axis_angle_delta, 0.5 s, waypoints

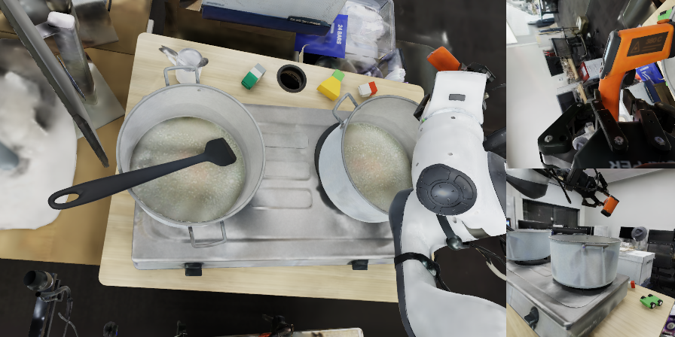R 627 -330 443, 72 -55 -43, -25 36 -90, 38. Camera 306 200 983, 24 -24 -94, -5 -97 23

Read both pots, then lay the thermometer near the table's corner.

position: -19.1 -7.6 -6.1; rotation: 0.49 0.36 -0.79 25.7; gripper: 0.0
